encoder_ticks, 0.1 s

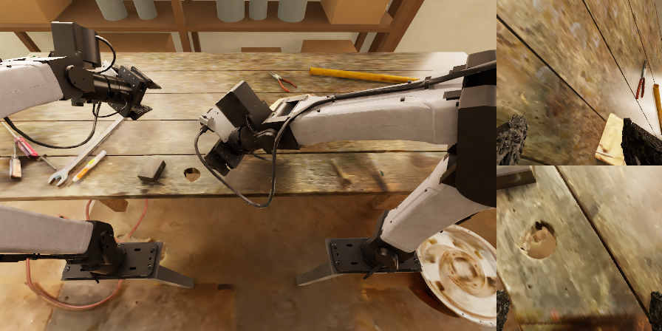R joints 55 98 62 -14 -4 -3, 245 63 101, 32 56 -77, 86 -50 -1, 91. L joints -1 81 57 -23 20 -56, 384 247 165, 63 -35 -69, 47 -54 70, 65. Camera -89 0 555, 54 -2 -84, -2 -100 1
2678,3161,2755,1887,2007,2011,91,2041,2971,2694,1788,2275,1415,65

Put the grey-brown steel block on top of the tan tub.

2706,3233,2817,1931,2005,2011,92,2105,2964,2744,1683,2255,1466,66
